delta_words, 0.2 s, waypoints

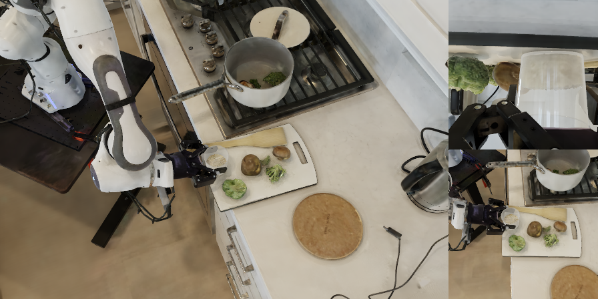R -15 1033 580, 87 35 34, -37 0 93, 65. Camera 1083, 0 86 51, 100 0 0

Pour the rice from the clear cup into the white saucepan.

R up 1 tipaway 0 open 2
